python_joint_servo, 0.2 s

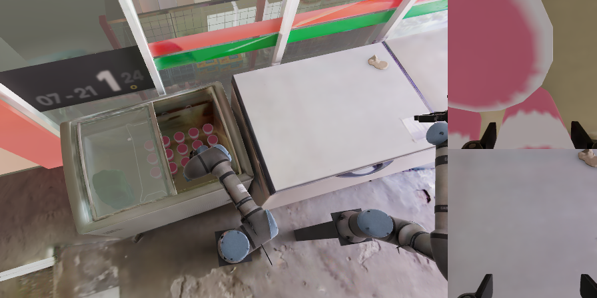R joints -115 -69 -107 -67 104 -24, 378 -554 971, 50 3 -86, 4 -100 -2, 87. L joints -68 -190 -65 -1 112 125, 647 528 68, 8 43 -90, -98 18 0, 79. Camera 3 350 1839, 38 -6 -92, -15 -99 0
right.servo_j([-2.007, -1.208, -1.868, -1.163, 1.819, -0.414])
right.gripper.move(0.087)
left.servo_j([-1.190, -3.309, -1.128, -0.015, 1.954, 2.179])
left.gripper.move(0.079)

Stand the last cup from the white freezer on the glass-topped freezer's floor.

left.servo_j([-1.191, -3.322, -1.112, -0.016, 1.955, 2.177])
left.gripper.move(0.039)
